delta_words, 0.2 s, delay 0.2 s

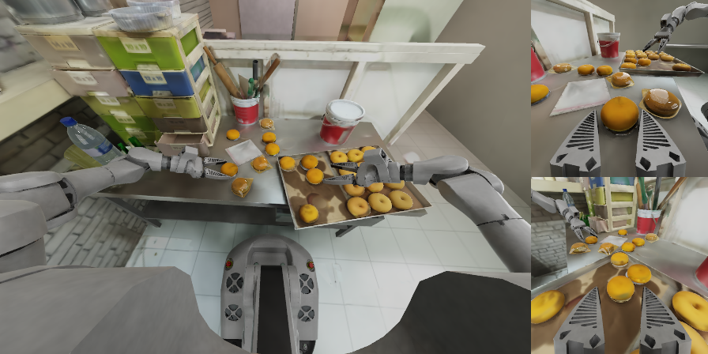R 290 529 408, -67 59 44, 55 0 83, 96. L -202 589 478, 83 50 26, 30 0 -95, 95. Base. Head 0 54. Camera 612, 0 81 59, 100 0 0

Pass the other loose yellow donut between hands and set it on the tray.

R tipaway 0 open 1 L down 2 near 1 tipaway 0 close 1 B500500500
